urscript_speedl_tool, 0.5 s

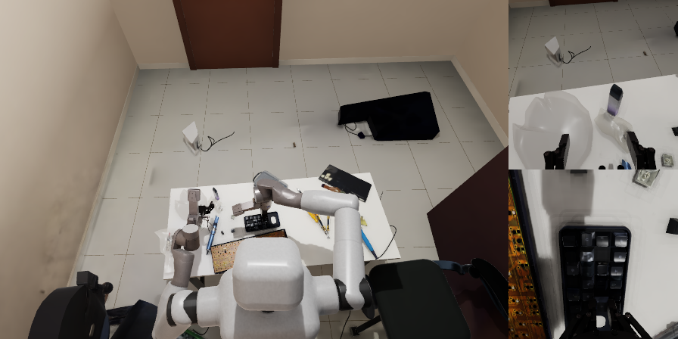R 14 1267 539, 0 100 0, -17 0 99, 14. L -265 1165 569, 3 57 82, 100 1 -4, 70. Camera 1296, -2 84 54, 100 2 0

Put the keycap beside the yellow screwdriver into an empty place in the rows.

speedl(in_tool([0.001, 0.000, 0.010, 0.00, 0.00, 0.00]), a=5) # right
rq_move(226) # right
speedl(in_tool([0.000, 0.000, 0.000, 0.00, 0.00, 0.00]), a=5) # left
rq_move(0) # left
